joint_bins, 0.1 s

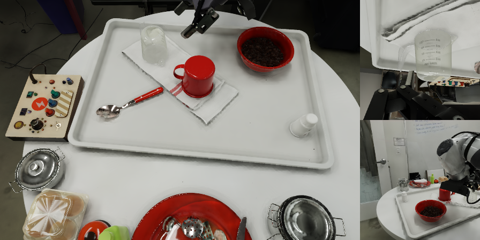R joints 55 18 -37 -143 -54 135 145, 440 -4 119, 14 -71 -70, 98 19 0, 84. Camera 952 -8 557, -45 1 -89, 1 100 0

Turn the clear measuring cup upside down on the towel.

127 124 129 128 128 125 127 255
